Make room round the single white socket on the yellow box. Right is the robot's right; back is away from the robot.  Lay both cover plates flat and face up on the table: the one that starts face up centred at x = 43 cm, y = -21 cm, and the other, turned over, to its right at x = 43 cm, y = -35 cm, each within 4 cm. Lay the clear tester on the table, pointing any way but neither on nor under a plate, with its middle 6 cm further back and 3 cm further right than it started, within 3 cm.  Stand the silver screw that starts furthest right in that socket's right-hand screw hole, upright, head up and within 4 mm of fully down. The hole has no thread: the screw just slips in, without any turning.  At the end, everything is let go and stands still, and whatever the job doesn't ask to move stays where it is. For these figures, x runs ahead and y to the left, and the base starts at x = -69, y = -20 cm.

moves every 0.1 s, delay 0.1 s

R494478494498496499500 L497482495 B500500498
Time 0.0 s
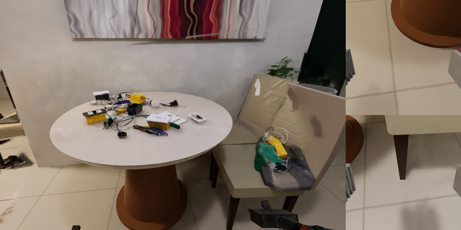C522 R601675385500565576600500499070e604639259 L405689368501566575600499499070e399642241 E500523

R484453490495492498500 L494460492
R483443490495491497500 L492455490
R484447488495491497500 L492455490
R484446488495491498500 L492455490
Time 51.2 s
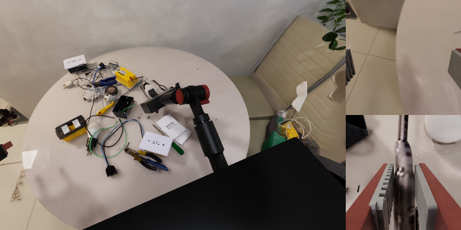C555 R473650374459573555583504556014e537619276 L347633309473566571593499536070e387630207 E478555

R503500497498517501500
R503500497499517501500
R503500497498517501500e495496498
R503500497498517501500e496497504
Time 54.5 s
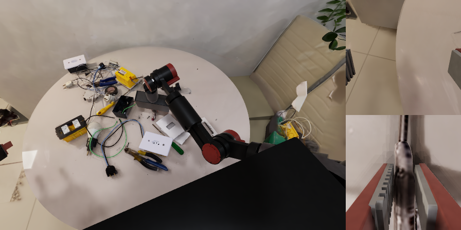C555 R478662372496593536598510486014e529606296 L347633309473566571593499536070e387630207 E478555

R500499500500500500519
R500500500500500500511
hold
hold
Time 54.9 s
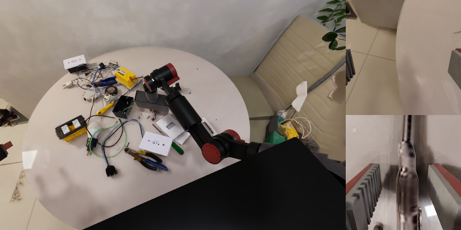C555 R477662372495593535598510486032e528605296 L347633309473566571593499536070e387630207 E478555

hold
R501476496
R502452491
R499467494
R499493499
hold
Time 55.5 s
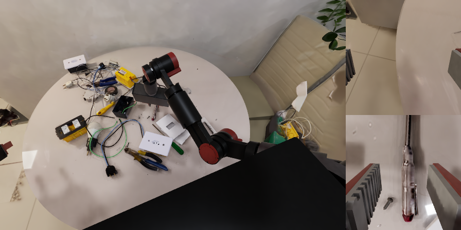C555 R478650370495593535598510485032e526604295 L347633309473566571593499536070e387630207 E478555

hold
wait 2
R500499499499498500500e501500502
R502500496497493498500e504502506
R504500493495487496500e508503512
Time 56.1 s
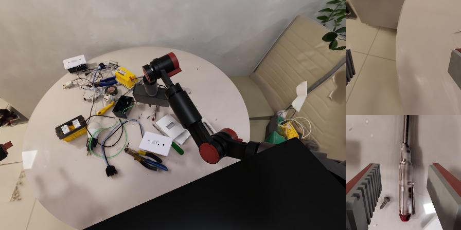C555 R478651369495594533599508490032e528604297 L347633309473566571593499536070e387630207 E478555

R506500490494481495500e512504516
R509500486492477494500e515505520
R513501483491474494500e518504522
R516500482490472494500e519504522
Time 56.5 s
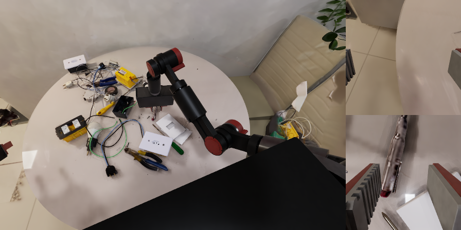C555 R481651364494597522598502518032e532605303 L347633309473566571593499536070e387630207 E478555

R520501480490472493500e519502523
R521500480490473494500e519502521
R520500483491476495500e516500518
R516499487493482497500e512500513
